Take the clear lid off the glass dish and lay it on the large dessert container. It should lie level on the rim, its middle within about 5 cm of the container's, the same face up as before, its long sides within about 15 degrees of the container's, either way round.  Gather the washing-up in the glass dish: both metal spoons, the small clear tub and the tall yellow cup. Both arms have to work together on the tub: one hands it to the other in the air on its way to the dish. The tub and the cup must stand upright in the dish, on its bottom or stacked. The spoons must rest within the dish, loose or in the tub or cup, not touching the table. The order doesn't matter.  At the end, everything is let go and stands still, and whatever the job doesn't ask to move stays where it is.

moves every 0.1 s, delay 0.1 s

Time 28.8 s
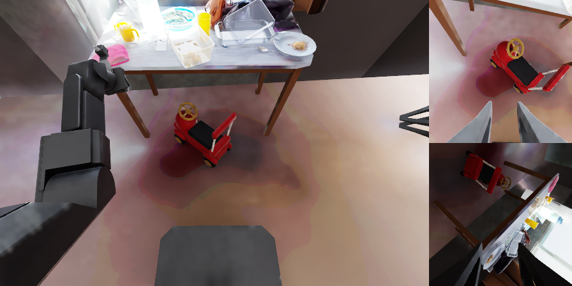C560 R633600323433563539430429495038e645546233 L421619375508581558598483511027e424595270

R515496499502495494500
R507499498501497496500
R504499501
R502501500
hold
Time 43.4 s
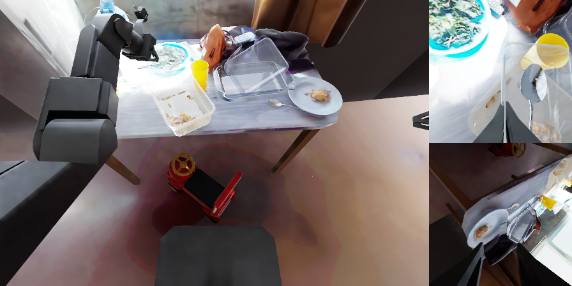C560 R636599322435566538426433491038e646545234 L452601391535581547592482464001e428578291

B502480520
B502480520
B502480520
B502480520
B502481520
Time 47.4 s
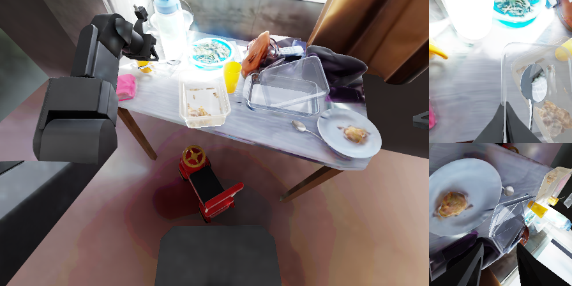C560 R636599322435566538426433491038e645545234 L452601391535581547592482464001e428578291

B503480519
B504480520
B504480520
B504480520
B504480520
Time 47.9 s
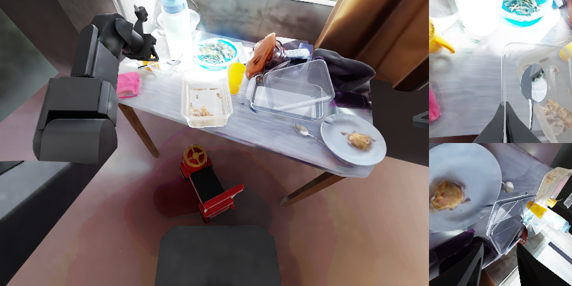C560 R636599322435566538426433491038e645545234 L452601391535581547592482464001e428578291

B503480520
B503480520
B503480520
B504480519
B504480519
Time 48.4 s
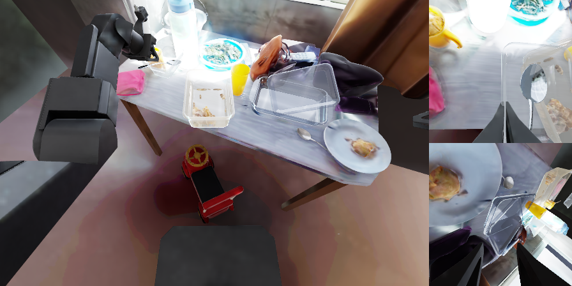C560 R636599322435566538426433491038e645545234 L452601391535581547592482464001e428578291

B504480520
B504480520
B504480520
B503480520
B503480520
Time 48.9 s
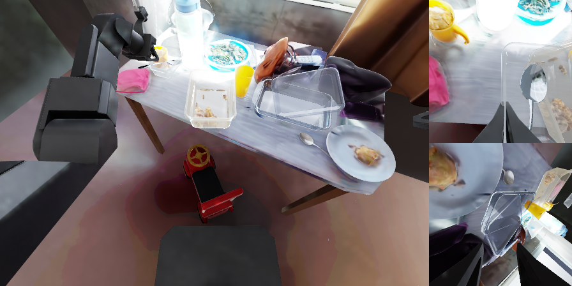C560 R636599322435566538426433491038e645545234 L452601391535581547592482464001e428578291

B503480520
B504480520
B504480520
B504480520
B504480520
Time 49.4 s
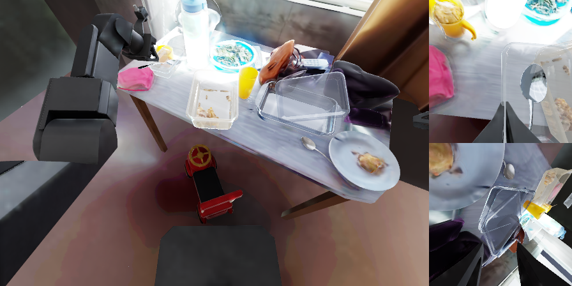C560 R636599322435566538426433491038e645545234 L452601391535581547592482464001e428578291

B503480519
B503480520
B503480520
B503480520
B503480520
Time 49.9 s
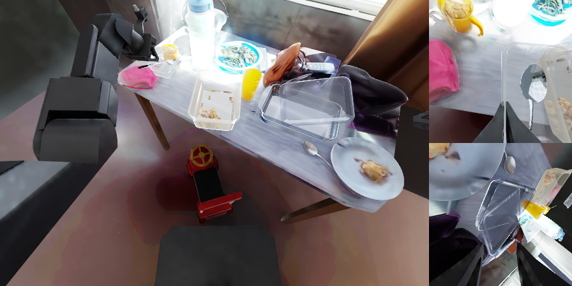C560 R636599322435566538426433491038e645545234 L452601391535581547592482464001e428578291

B504480520
B504480520
B504480520
B503480520
B503480520
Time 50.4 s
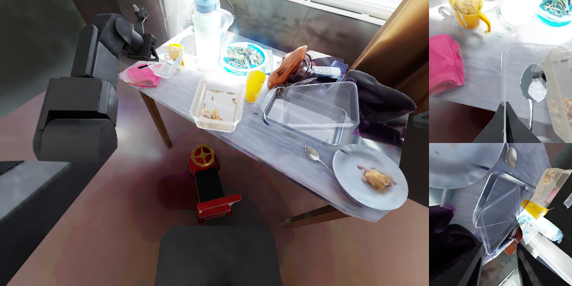C560 R636599322435566538426433491038e645545234 L452601391535581547592482464001e428578291

B503480519
B503480520
B503480520
B503480519
B503480520
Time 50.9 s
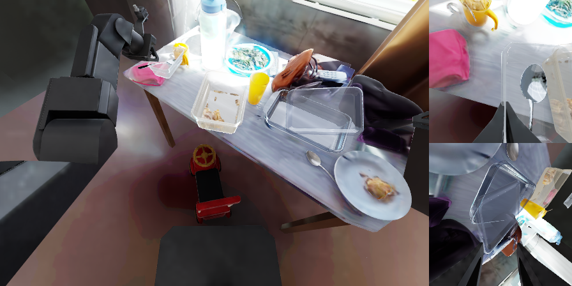C560 R636599322435566538426433491038e645545234 L452601391535581547592482464001e428578291

B504480520
B504480520
B504479520
B503479520
B502484514
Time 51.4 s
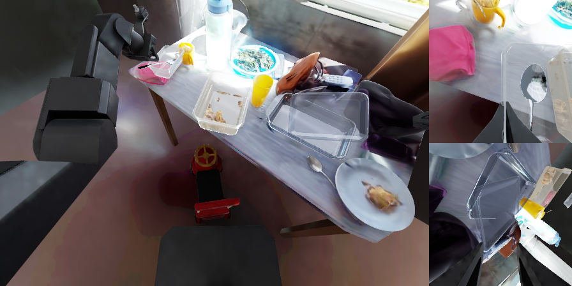C560 R636599322435566538426433491038e645545233 L452601391535581547592482464001e428578291

B501489509
B500494504
hold
hold
hold
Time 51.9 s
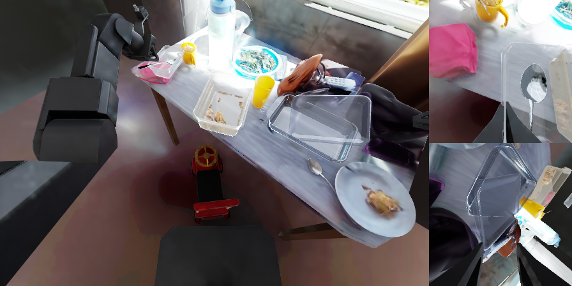C560 R636599322435566538426433491038e645546235 L452601391535581547592482464001e428578291

hold
R499506502
R498514505
R496531511
R494544514500499501500
R494538512
R500527509498502501500e492511518
